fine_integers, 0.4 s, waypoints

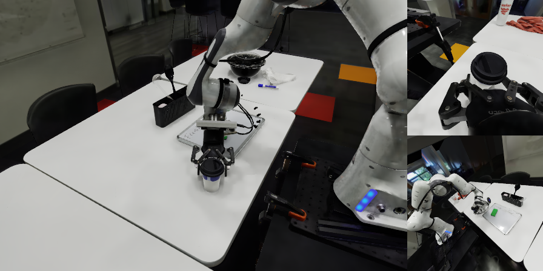R 427 17 50, -31 76 -58, 93 38 0, 87. Camera 182 573 663, 36 -73 -59, -90 -44 -1
42734,1687,4957,-12638,-18839,-6587,8706

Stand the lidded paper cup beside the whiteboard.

42643,1788,4943,-12619,-18832,-6577,6460
